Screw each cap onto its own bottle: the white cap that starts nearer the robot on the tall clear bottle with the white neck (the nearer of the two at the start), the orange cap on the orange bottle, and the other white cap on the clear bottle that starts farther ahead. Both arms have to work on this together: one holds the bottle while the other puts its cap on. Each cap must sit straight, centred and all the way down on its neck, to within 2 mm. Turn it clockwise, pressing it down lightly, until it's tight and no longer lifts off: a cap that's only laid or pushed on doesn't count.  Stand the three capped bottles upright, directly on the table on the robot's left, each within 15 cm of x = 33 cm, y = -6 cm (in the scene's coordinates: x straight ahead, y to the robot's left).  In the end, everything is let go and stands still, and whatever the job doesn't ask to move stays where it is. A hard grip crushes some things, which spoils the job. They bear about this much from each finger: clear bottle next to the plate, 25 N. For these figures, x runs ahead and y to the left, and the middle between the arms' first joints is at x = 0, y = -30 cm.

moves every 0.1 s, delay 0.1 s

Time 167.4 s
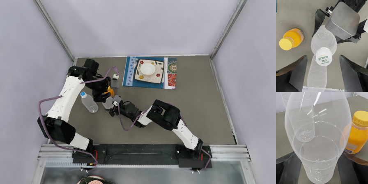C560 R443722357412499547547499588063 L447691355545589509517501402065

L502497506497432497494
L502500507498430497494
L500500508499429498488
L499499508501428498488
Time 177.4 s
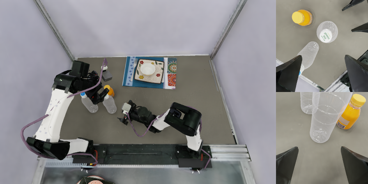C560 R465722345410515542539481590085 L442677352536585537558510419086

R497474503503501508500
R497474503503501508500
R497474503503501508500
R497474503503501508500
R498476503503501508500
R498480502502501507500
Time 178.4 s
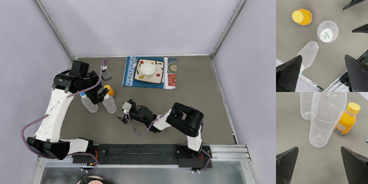C560 R464717345410511542539481590085 L442677352536585538559510420086

R499493501500501503500
R499493501500501503500
R499493502501501503500
R499493502501501503500
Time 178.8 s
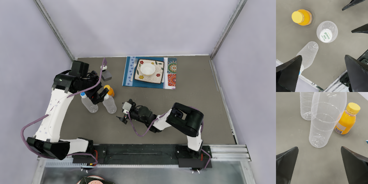C560 R464717345410511542540481590085 L442677352537585537559510420086

R499494502500501503500
R499494502500501503500
R499493502500501503500
R499493502500501503500
R499493502500501503500
R499494501501500503500
R499493501501500503500
R499493501501501503500
R499494501500501503500
R499494502
R499494502500501503500
R499494502
R499494502
R499494502
R499494501
R499494501
R499494502
R499494502
R499494502
R499494502
R499494501
R499494501
R499494502
R499494502
R499494502
R499494502
R499494501
R499494501
R499495501
R499496501
R499497501
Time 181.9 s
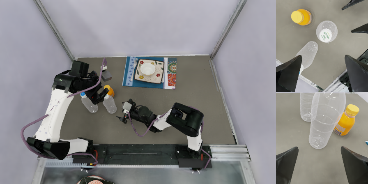C560 R464716345410509542540481590085 L442677352537585537559509420086

R499497501
R499497501
R499497501
R500497501
R499498501
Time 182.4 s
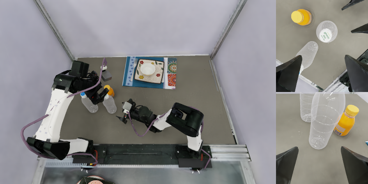C560 R464716345410509542540481590085 L442677352537585537559509420086

done
